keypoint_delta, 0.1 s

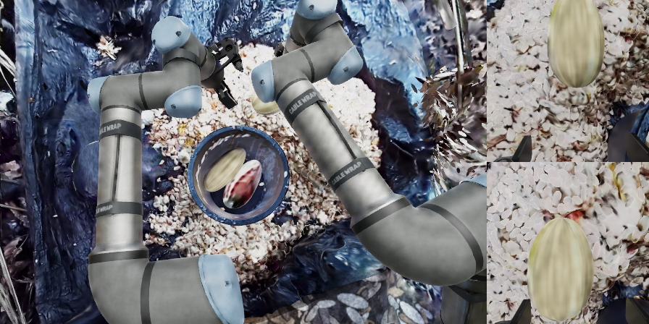R 131 786 519, -6 100 5, 47 8 -88, 88. L -43 787 482, 34 93 13, 41 -2 -91, 88. Camera 1057, 0 95 32, 100 0 0

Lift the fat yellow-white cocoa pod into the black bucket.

R533499543508502500498498494 L546530514502497497504500497
